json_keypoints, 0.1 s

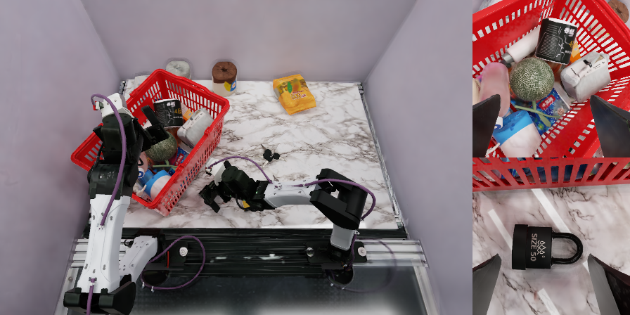R 214 116 45, 41 71 -57, 85 -52 -4, 104. L 282 309 321, 90 14 -42, 28 -92 28, 104. Camera -151 56 973, 47 -2 -88, 0 -100 2
{"right": {"points": [164.8, 30.7, 112.8, 161.3, 148.7, 47.3, 267.0, 84.0, 42.4]}, "left": {"points": [174.5, 291.6, 370.9, 299.3, 251.9, 337.9, 264.8, 365.8, 303.1]}}

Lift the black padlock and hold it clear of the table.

{"right": {"points": [167.5, 37.1, 103.5, 168.0, 155.6, 38.7, 271.3, 87.2, 33.1]}, "left": {"points": [174.5, 291.6, 370.9, 299.4, 251.9, 338.0, 264.8, 365.8, 303.2]}}
